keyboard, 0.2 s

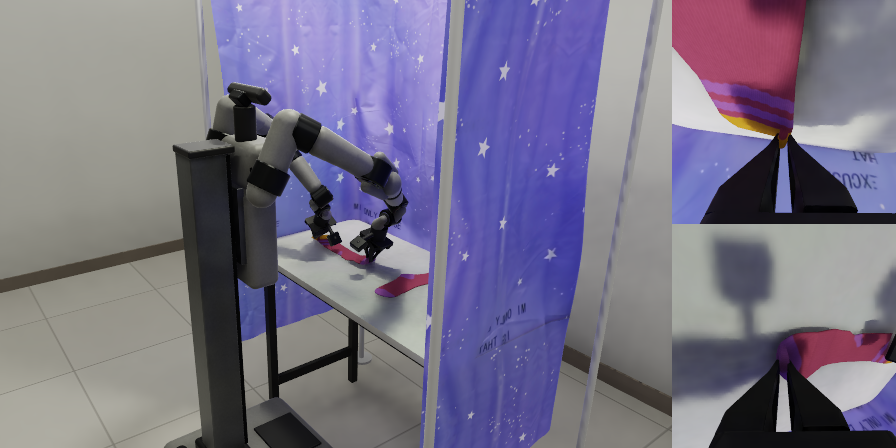R 116 795 1835, -20 96 21, -67 -29 69, 8. L -75 792 2042, -23 83 51, -80 13 -58, 8. Camera 823, 0 34 94, 100 0 0

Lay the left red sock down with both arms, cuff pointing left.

R> a2 r2 s1 z14 L> a3 r1 z14
